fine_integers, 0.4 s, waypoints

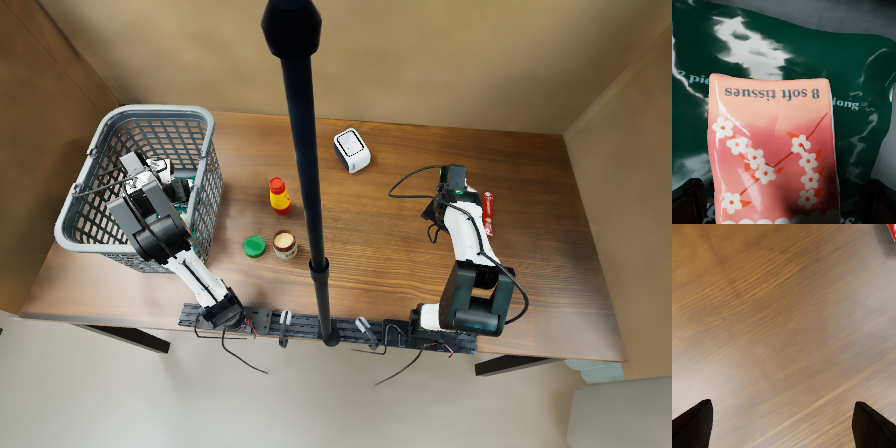R 300 -304 124, 34 -23 -91, -55 -83 0, 69. L 343 492 61, 47 8 -88, 32 -94 9, 69. Camera -194 -28 988, 47 3 -88, 9 -100 2
30018,-30439,12414,28345,-8504,6008,6904,34304,49210,6114,29899,5340,7711,6914

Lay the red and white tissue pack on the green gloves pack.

30014,-30438,12412,28334,-8498,6000,6992,29653,47759,21310,30696,6949,7573,7016
